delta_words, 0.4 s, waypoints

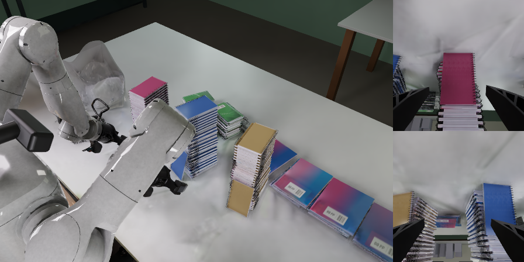R -71 898 779, 52 71 48, -68 1 73, 89. L -290 901 982, 42 73 54, -80 1 60, 89. Camera 1038, 0 66 75, 100 1 0

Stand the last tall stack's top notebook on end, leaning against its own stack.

done
